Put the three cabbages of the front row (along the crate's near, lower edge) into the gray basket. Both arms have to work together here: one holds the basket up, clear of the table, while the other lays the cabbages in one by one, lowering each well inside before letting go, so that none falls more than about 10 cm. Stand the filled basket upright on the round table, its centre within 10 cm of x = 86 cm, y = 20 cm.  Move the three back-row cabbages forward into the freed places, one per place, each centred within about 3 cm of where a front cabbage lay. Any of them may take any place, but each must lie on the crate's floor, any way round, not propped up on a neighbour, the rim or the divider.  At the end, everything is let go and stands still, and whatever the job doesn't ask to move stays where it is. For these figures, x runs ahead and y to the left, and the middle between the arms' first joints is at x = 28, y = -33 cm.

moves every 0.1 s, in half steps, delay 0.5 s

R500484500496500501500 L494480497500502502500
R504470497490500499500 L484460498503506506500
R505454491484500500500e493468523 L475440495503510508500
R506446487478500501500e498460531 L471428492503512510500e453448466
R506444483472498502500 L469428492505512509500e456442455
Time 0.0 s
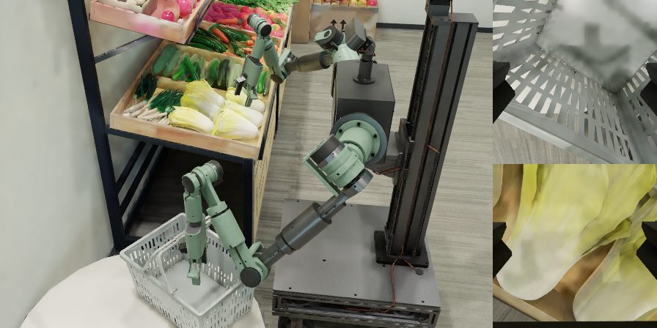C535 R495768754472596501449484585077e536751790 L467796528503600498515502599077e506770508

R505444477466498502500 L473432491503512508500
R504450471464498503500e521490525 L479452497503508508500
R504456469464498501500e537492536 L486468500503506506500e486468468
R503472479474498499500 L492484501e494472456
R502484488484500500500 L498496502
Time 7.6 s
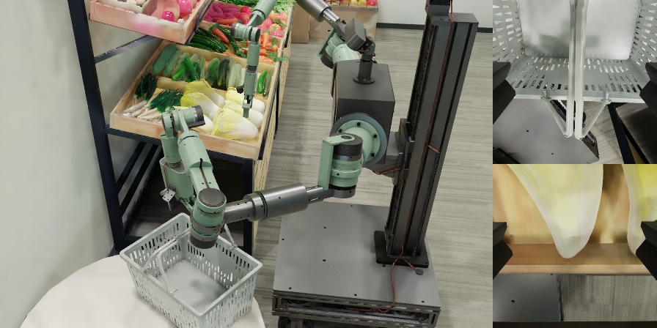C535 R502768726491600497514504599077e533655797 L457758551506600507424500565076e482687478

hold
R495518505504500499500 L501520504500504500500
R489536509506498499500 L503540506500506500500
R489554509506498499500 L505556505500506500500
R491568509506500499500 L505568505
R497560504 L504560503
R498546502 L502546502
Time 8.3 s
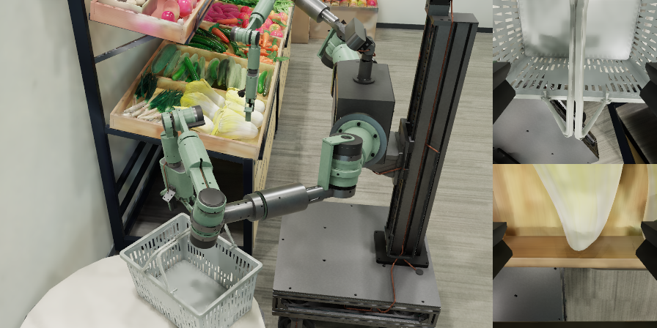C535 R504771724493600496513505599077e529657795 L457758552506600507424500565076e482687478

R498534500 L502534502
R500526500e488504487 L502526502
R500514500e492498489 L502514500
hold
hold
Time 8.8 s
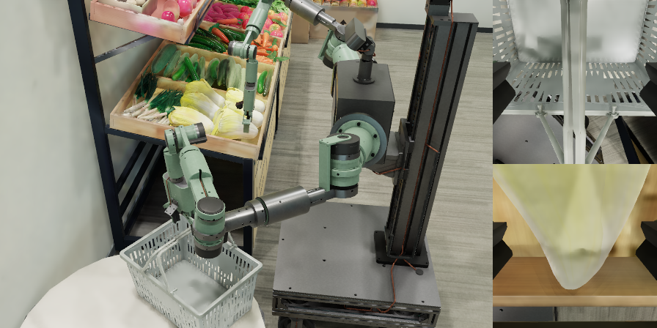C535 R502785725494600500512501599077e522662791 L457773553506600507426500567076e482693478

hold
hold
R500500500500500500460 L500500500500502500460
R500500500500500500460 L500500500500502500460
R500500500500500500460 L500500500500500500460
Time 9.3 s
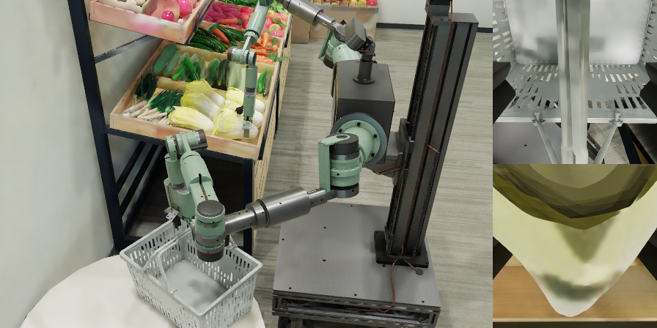C535 R502790726494600500512500599077e520663789 L458777553506600507426500567076e482695478

R500500500500500500460 L500500500500500500460
R500500502500500500460 L500500500500500500471
R500500500500500500460 L500500500500500500483
L500500500500500500483
L500500500500500500483
R504482499 L500482502
R508462499 L501466504
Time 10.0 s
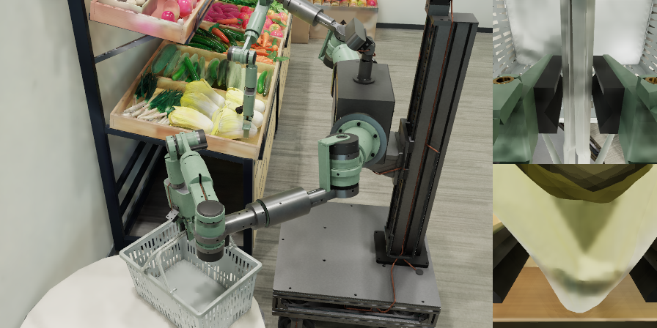C535 R501789725494600500512501599055e520663789 L458777553506600507426500567018e482695478

R509442495 L502446514500504500490
R513430490498500498490 L505430526500508500490
R511428474494500497490 L513438551500518500490
R509430462489500495490 L517452570500526500490
R507438449485500494490 L526468587500532500490
R508442438483500494490 L529478599502538500490
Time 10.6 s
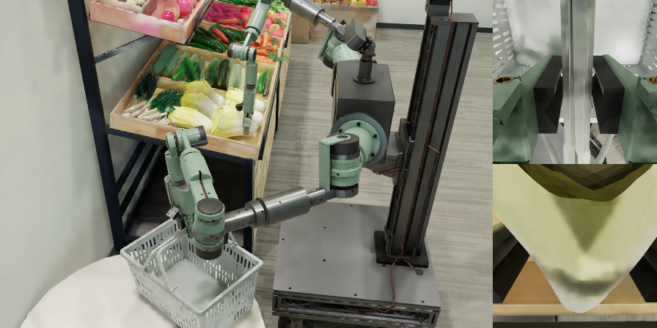C535 R502784725494600500513500599055e522661790 L458773553507600506427501568018e481693480

R507452445485500494490 L532484603500540500490
R506458453487500494490 L530482603500538500490
R504472467491500495490e503488494 L530482603500540500490
R501482478494500499490e503488494 L532484603500540500490
R501490490 L532484603500540500490
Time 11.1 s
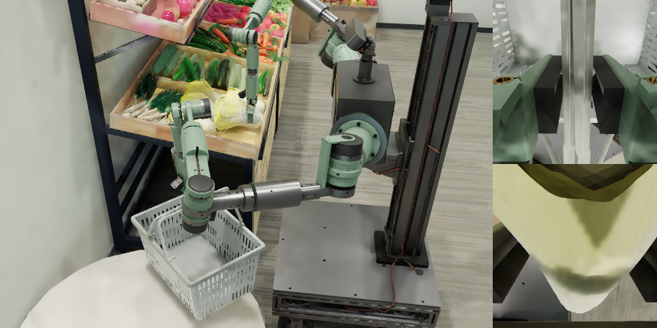C535 R506767716499600492512508599055e527655792 L462760570508600505443501582018e475687495

R500498498 L530482603500538502490
L528484591500534502490
L525486579500530500490
L520490564500524500490
L515490551500520500490
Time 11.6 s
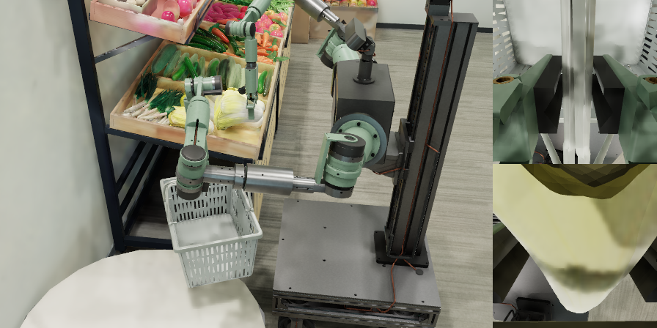C535 R507758707502599483513517598055e528653791 L470756598510599502478501598018e469684522

L511494535500514500490
L509496523500508500490
L504498512
hold
hold
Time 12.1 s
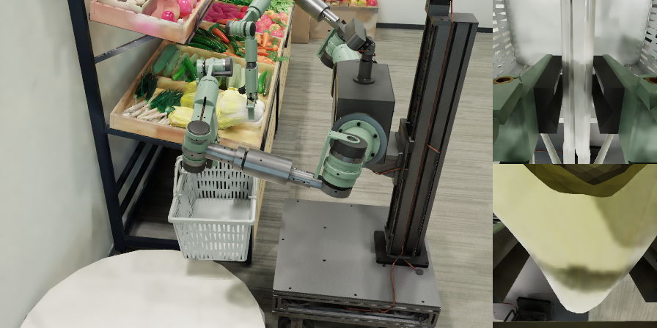C535 R507758707502598483513517598055e528652791 L476752619510600499507500600018e471681545

hold
hold
R495496478496498499490
R490492457490498497490
R482486426483498494490
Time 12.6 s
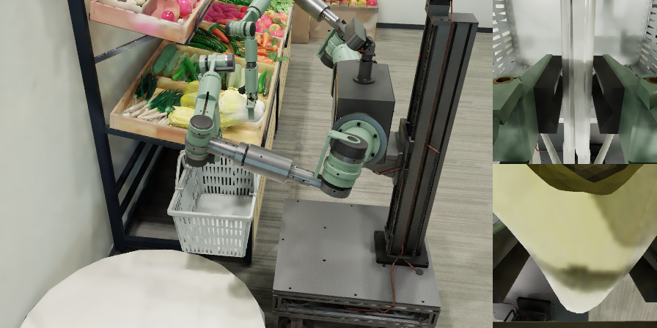C535 R507758707502598483513517598055e528653791 L477752623510600499513500599018e472680550

R475482402477496493490
R471486389473496493490
R475492384473496493490
R479508386475496493490
R483524387475498493490
R486540397477498495490
R490548405479496497490
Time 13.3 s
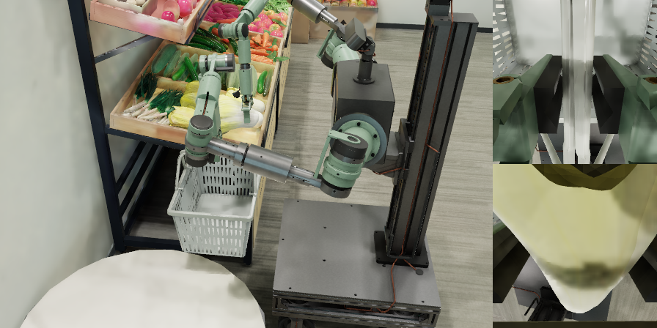C535 R502755689506595468511531594055e521657786 L477752623510600499513500599018e472680550

R493554412482498498490
R493558418486500500490
R494560424490498499490
R495560428490498499490
R495560430492500501490
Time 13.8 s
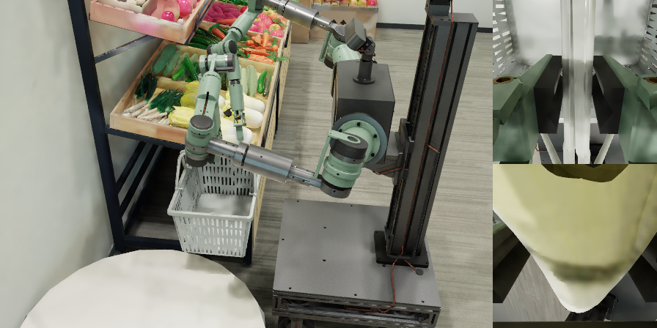C535 R497759659512584447510552585055e509670775 L477752623510600499513500599018e472680550

R495564432492500501490
R495560432492500501490
R496558436494500499490
R496554442494500499490
R497550446494500499490
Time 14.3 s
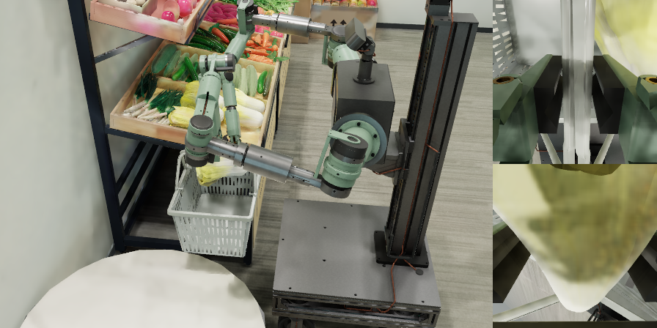C535 R494775638513577437509562578055e500687763 L477752623510600499513500599018e472680550

R497546448
R496544452496500501490
R498540456
R499540460496500501490
R497538458
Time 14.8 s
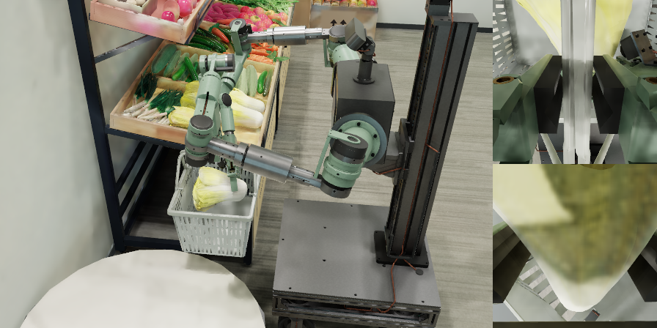C535 R492789621512573432509567574054e497703750 L477752623510600499513500599018e472680550

R497538460
R498530470498500498490
R501520478
R500510488
R501502496
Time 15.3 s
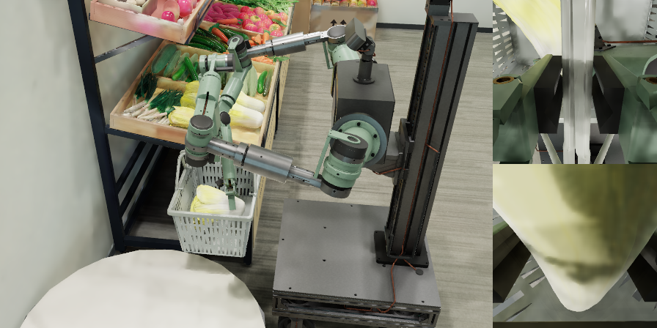C535 R490801609512570430508570571054e497716739 L477752623510600499513500599018e472680550

hold
hold
hold
R500500500498500500522
R500500500498500500522
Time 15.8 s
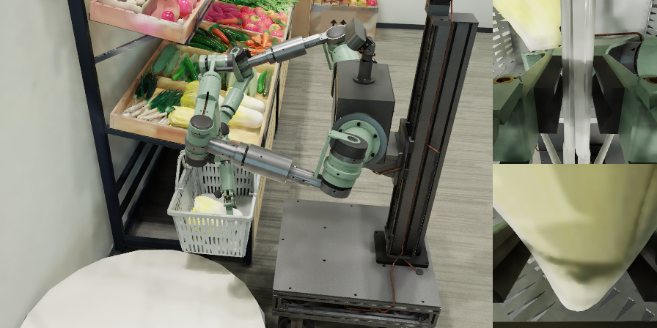C535 R489806603511569429509571570054e499723733 L477752623510600499513500599018e472680550

R500500500500500500520
R500500500500500500508
hold
hold
hold
R502486516
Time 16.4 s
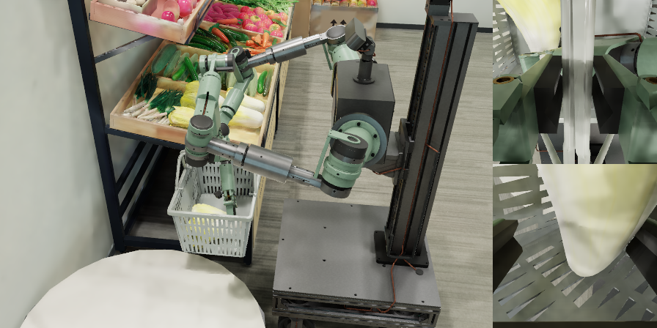C535 R489807603512569429508571570071e499723733 L477752623510600499513500599018e472680550

R504470532502500500500
R505454550506500501500
R504442562506500501500
R503432570506500501500
R506432576506500499500
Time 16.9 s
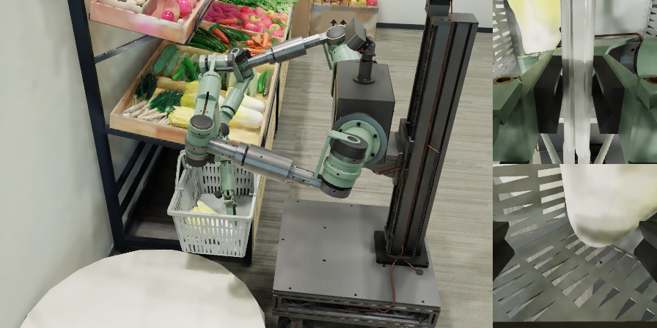C535 R490806603512569429509571570075e499722734 L477752623510600499513500599018e472680550

R509424584508500499500
R507418596510500499500
R508412604510500501500
R510412608512502500500
R509420612516502500500
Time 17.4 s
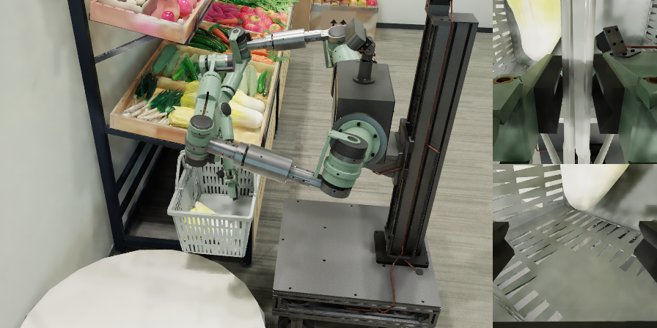C535 R491792618512572432509568573075e497706747 L477752623510600499513500599018e472680550

R509428616518502500500
R512444621521502503500
R515456629523502503500
R516468635525502505500
R518482635525502507500
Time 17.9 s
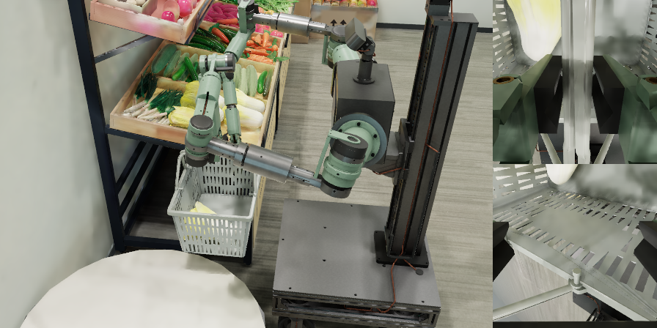C535 R495770645512579440510560580075e503683767 L477752623510600499513500599018e472680550

R522496634525502509500
R524504634526502511500
R524508634528500511500
R526510634527500509500
R526514636526498511500
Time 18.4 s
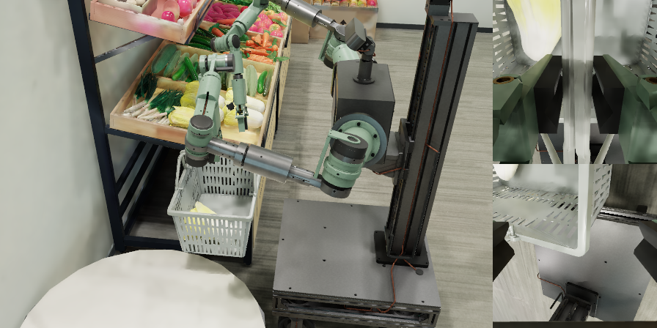C535 R499758679510590458510541590075e517664785 L477752623510600499513500599018e472680550

R526514634526498511500
R524516624523500509500
R521518612519500510500
R516524591513500506500
R511530567506502501500
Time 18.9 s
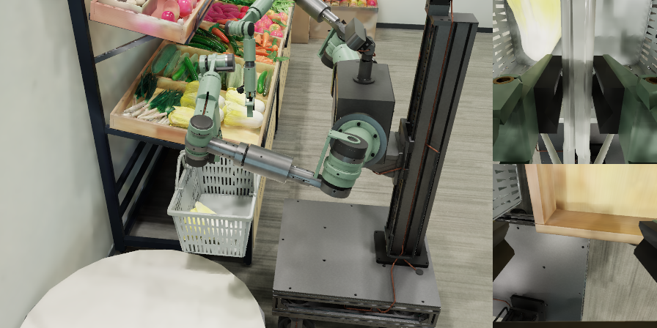C535 R506761715501598482507518598075e534657799 L477752623510600499513500599018e472680550

R508526543
R503518526
R502510512
R501504504e502492498
Re499490496
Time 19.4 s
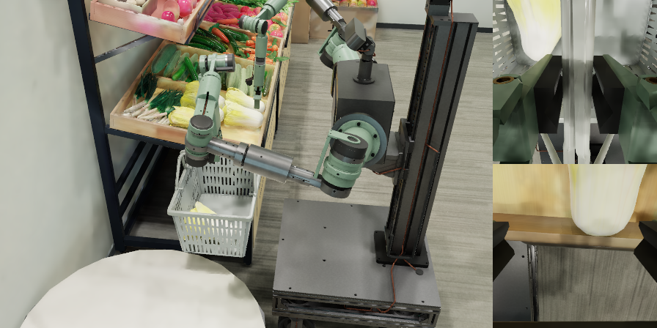C535 R512766745494600500506501600075e549657810 L477752623510600499513500599018e472680550

hold
hold
hold
R496520501
R492538503
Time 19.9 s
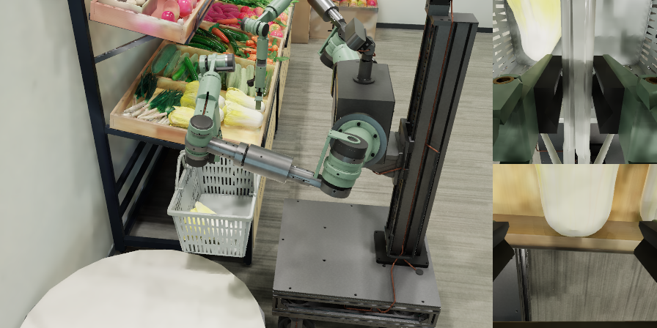C535 R513770750495600501506500600075e553659813 L477752623510600499513500599018e472680550

R493556505
R495570505
R499562504
R500548502
R498536500
R500528500e480496486
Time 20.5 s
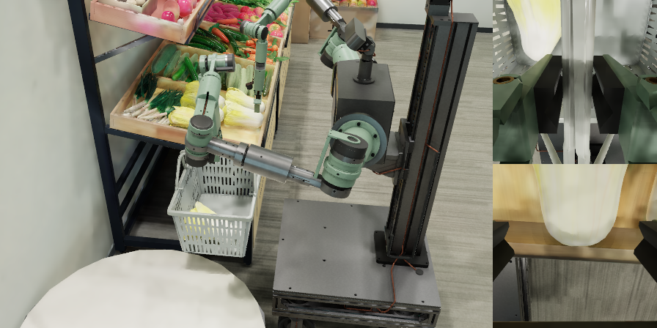C535 R512775750494600500506500600075e550660812 L477752623510600499513500599018e472680550

R500514500e489492489
R500502502
hold
hold
hold
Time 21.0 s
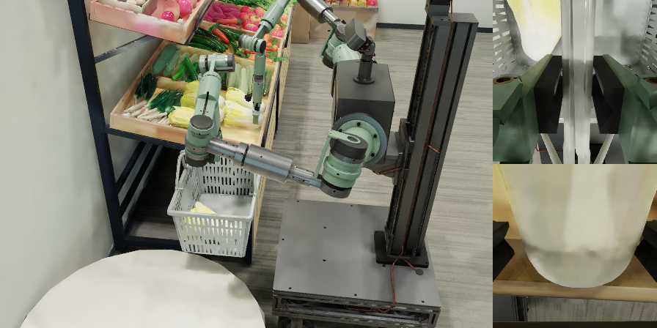C535 R511789750495600500506501600075e544663810 L477752623510600499513500599018e472680550

R500500500500502500460
R500500500500502500460
R500500502500500500460
R500500500500500502460
R500500498500500502460
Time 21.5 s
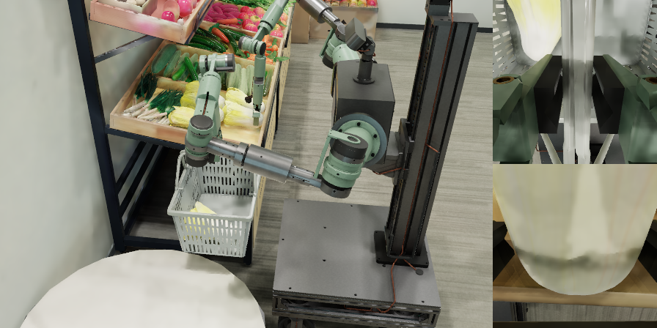C535 R511790751495600500506500600075e542662808 L477752623510600499513500599018e472680550

R498500498500500500460
R504480499
R508460499
R509440489
R508426481498502500490
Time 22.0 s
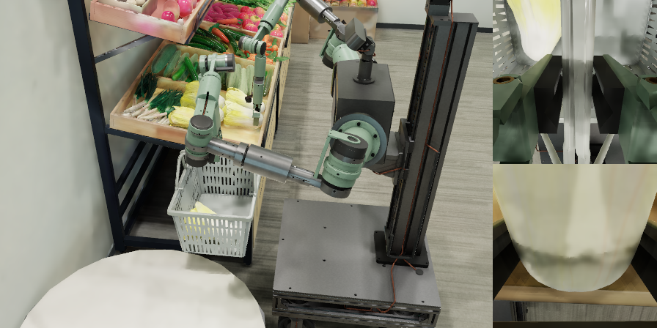C535 R511789751494600500506500600063e543661809 L477752623510600499513500599018e472680550

R500432458494502499490
R494446436492502497490
R487454413489502495490
R485460399489504493490
R484460391487504494490e444468441
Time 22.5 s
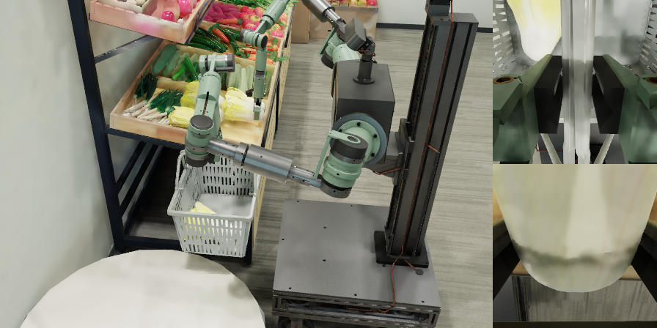C535 R512780750494600500507500600063e546659809 L477752623510600499513500599018e472680550

R483460389487502494490e446470439
R479460388487502496490
R481464387487502496490
R481466386487500494490
R479470386489498493490
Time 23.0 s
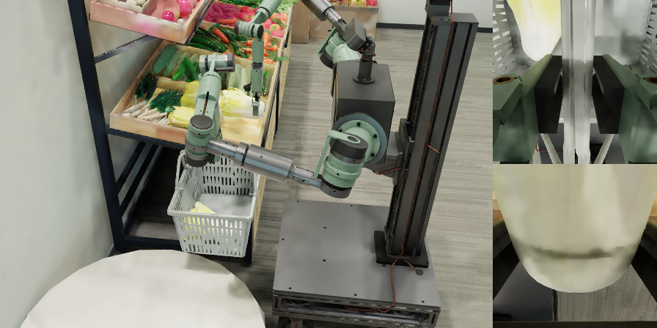C535 R511766729499600492510508599063e539653802 L477752623510600499513500599018e472680550

R479476386489498493490
R479478384489498493490
R481490386491498495490
R483500387493498495490
R488510391495498495490
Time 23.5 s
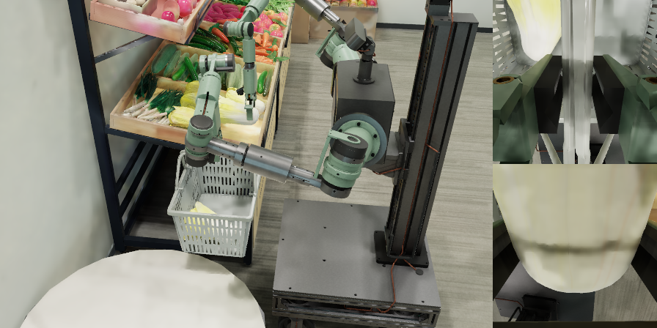C535 R505756699503598480512520597063e525649785 L477752623510600499513500599018e472680550

R488518395495498495490
R491532400497498494490
R491542404
R494560426501498496490
R496574442
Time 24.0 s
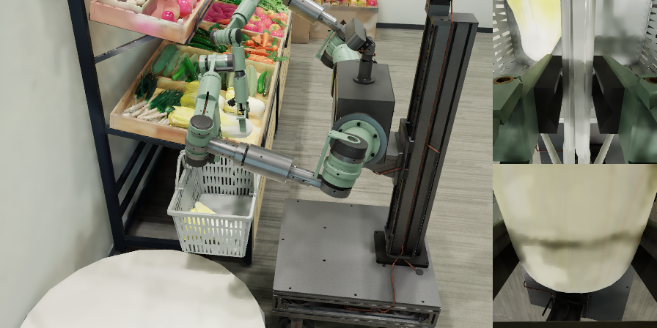C535 R499753669509596472512527596063e512651764 L477752623510600499513500599018e472680550

R499584462
R501588478502500500490
R500584488504500499490
R503580492
R501574492502500498490
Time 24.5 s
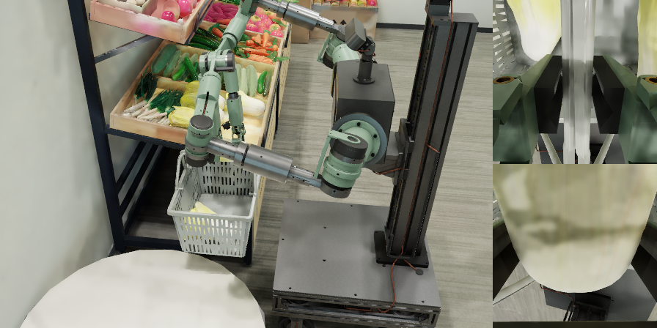C535 R496764644513595470512529595063e502661742 L477752623510600499513500599018e472680550

R501572494
R501566496502500500490
R501560496
R501556496502500500490
R502554500
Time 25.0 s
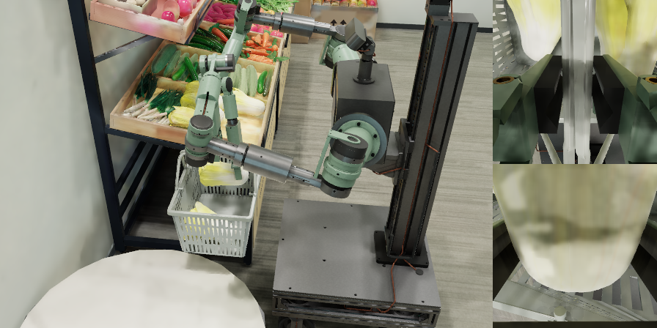C535 R496785639514595472511527596063e497674733 L477752623510600499513500599018e472680550

R502540498
R502530500
R502516500
hold
hold
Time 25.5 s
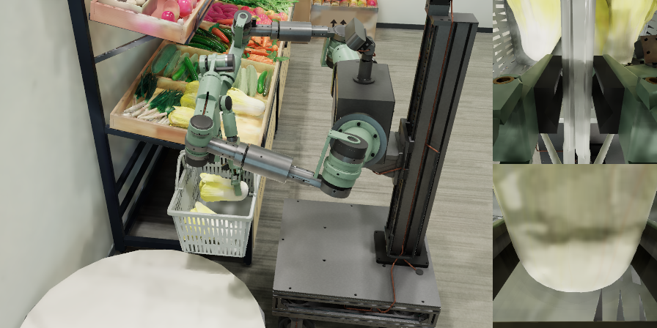C535 R496802638514595473512525596063e495684728 L477752623510600499513500599018e472680550

hold
R500500500502500500514
R500500500502500500513
R500500500500500500512
R500500500500500500506
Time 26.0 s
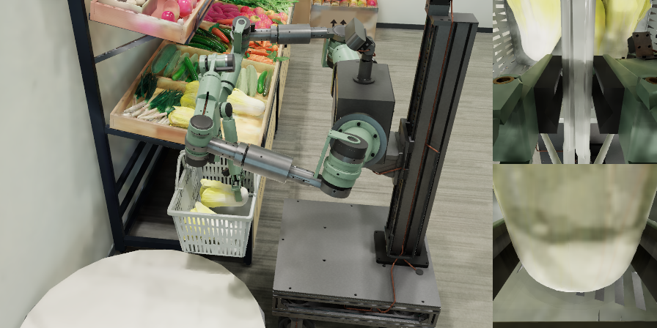C535 R496807638514595473512525596063e495688727 L477752623510600499513500599018e472680550

hold
hold
hold
R500478500
R500458502
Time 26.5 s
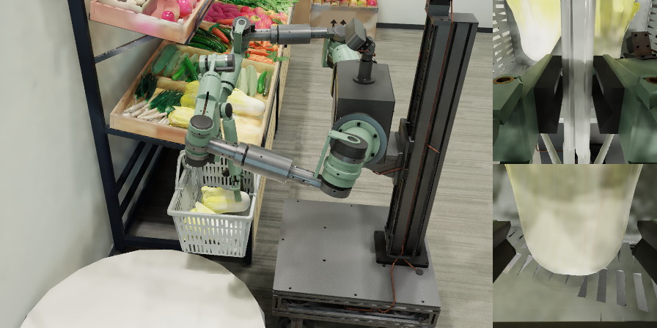C535 R496807638514595473512525596074e495688726 L477752623510600499513500599018e472680550

R498432502
R501412504498500500500
R499398506496500501500
R497390510496500501500
R498386514496500503500
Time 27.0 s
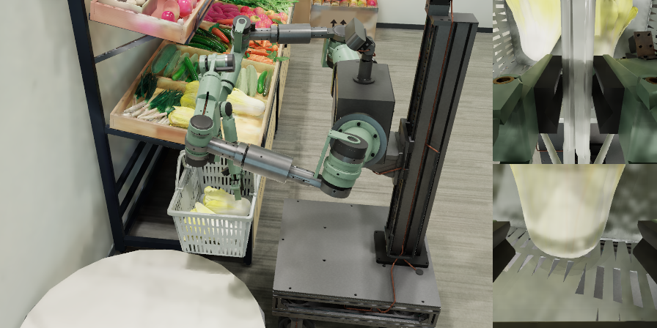C535 R495805638514596474512524596074e495686727 L477752623510600499513500599018e472680550

R500390518496500503500
R503404538
R506420558498502502500
R507446582
R509468596501502504500
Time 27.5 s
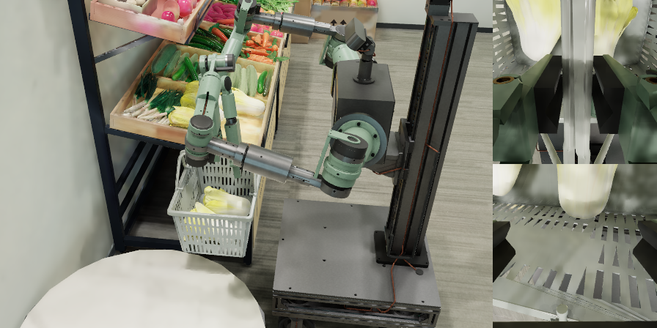C535 R495780640513595472512527596074e498671735 L477752623510600499513500599018e472680550

R513480615503502506500
R515486629505502505500
R513494633513502504500
R516500635521502503500
R516506635529500504500
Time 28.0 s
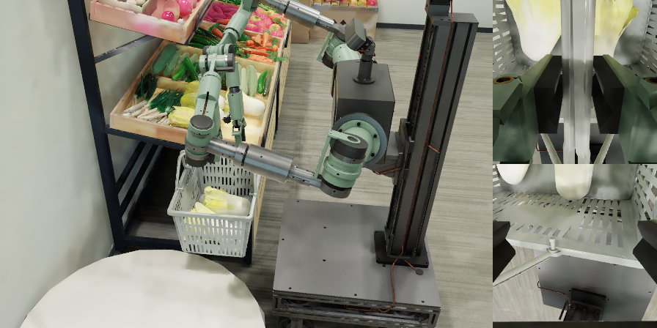C535 R497759655512595470512529595074e505656752 L477752623510600499513500599018e472680550

R518510635535500504500
R517512633537502503500
R517514633539502503500
R517514633539500505500e515486506
R518514635539500503500e511490505
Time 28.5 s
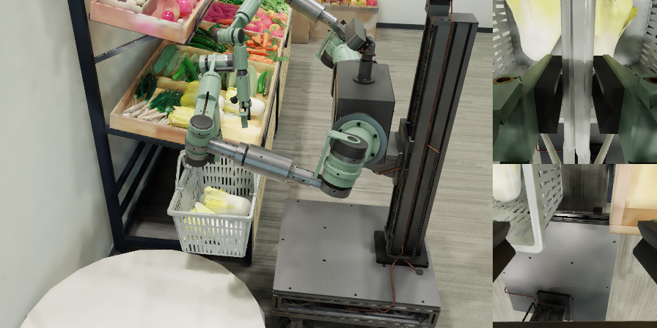C535 R502757690507598482512517598074e517649773 L477752623510600499513500599018e472680550

R518516635539500503500
R517514633539500503500
R516516621535500504500
R515520613531500502500
R511526587518498500500
